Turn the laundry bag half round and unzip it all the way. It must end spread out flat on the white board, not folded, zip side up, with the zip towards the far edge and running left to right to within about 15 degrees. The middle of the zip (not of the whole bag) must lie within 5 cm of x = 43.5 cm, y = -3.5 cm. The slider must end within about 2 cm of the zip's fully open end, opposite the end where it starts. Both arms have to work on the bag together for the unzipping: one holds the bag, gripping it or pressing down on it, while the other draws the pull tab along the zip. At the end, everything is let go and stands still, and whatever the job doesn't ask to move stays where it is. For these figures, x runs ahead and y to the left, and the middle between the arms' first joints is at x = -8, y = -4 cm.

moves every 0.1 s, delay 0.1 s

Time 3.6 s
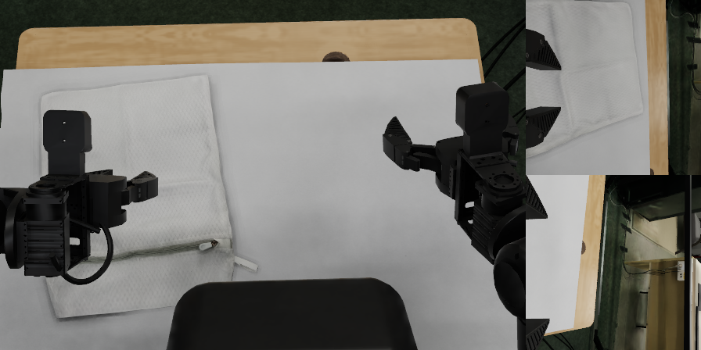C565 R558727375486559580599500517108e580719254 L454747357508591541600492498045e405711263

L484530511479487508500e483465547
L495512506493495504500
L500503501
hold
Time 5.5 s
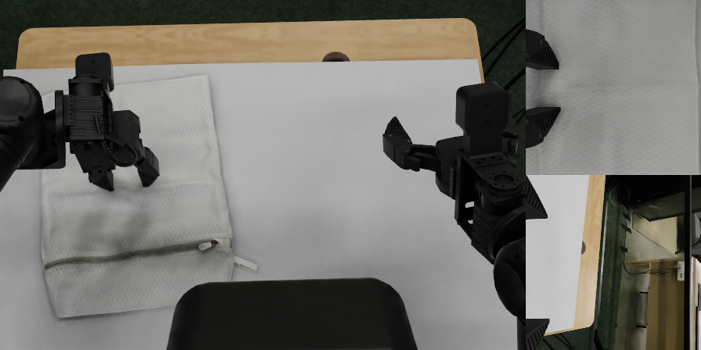C565 R558727375486559580599500517108e580719254 L448773366500600501599500511045e407693297

R500500500500500500460 L501499500500501500460
R500500500500500500460 L501499500500501500460
R500500500500500500460 L501500499499500499465
R500500500500500500460 L501500499499500499484
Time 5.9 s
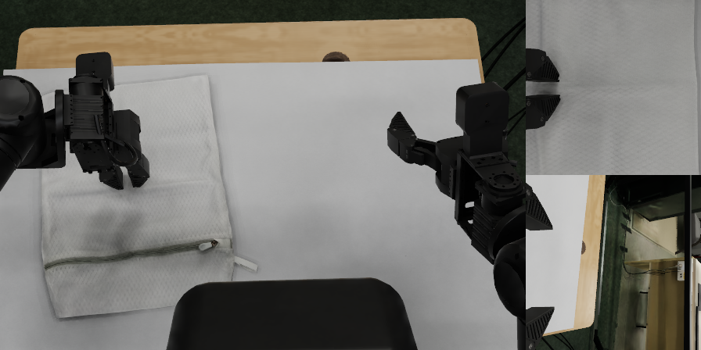C565 R558727375486559580599500517072e580719254 L448773366500600500599500510006e407693298

R500500500500500500460 L500500500500500500494
R500500500500500500469 L500500500500500500494
R500500500500500500482 L500500500500500500494
R500500500500500500493
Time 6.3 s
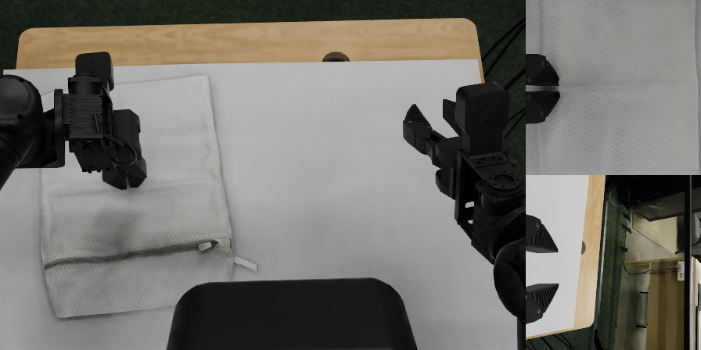C565 R558727375486559580599500517033e580719254 L448773366500600500599500510006e407693298

hold
hold
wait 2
R497502500500497499500 L504496498500508500494
R495503501499493498500 L508492497500515500494
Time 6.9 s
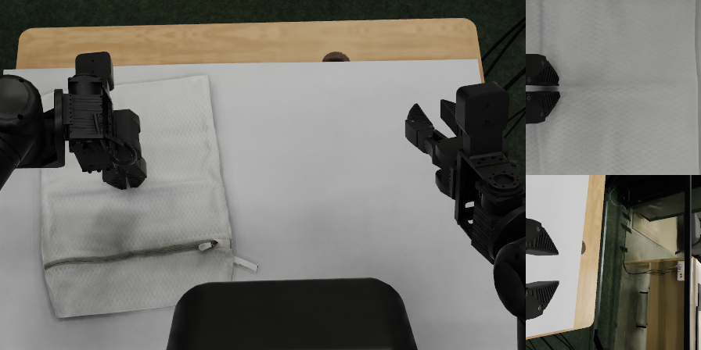C565 R557727375485559580598500518032e582718255 L449772366500600500600500506006e408692299

R493506501498490497500 L512491498500521500494
R493505502499489496500 L514493497500525500494
R491506502499487496500e539483509 L517496496501530500494
R490508502498486496500e542479512 L518497496501534500494e513480521
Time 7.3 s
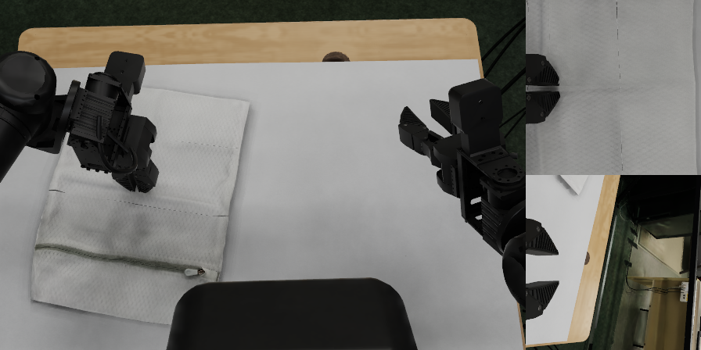C565 R553730375474561575594497535032e593714257 L455771364500600500595500469006e411687305

R492510503497484494500 L522496494500538500494e508471522
R488510503497482494500 L523495494501544501494
R488509504498481493500 L526496491500550501494e503454522
R488510504498480493500 L529497488500556502494e504448523
